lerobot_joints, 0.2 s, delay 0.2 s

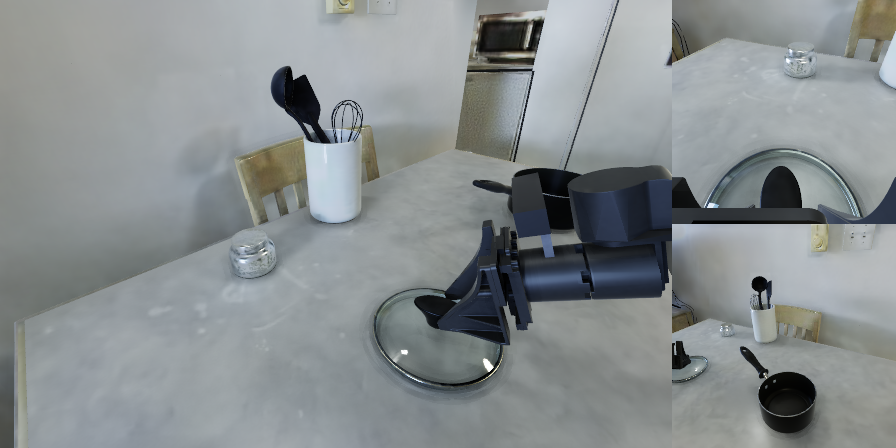R joints 18 123 64 36 -7 -2, 519 184 52, 84 39 -38, 42 -91 -1, 54. Camera 377 489 360, 67 -56 -50, -66 -75 -4
{"j1.pos": 17.7, "j2.pos": 122.7, "j3.pos": 64.5, "j4.pos": 35.8, "j5.pos": -6.5, "j6.pos": -2.3, "grip.pos": 73}

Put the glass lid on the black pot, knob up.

{"j1.pos": 18.5, "j2.pos": 127.6, "j3.pos": 70.6, "j4.pos": 35.2, "j5.pos": -5.6, "j6.pos": -1.8, "grip.pos": 79}
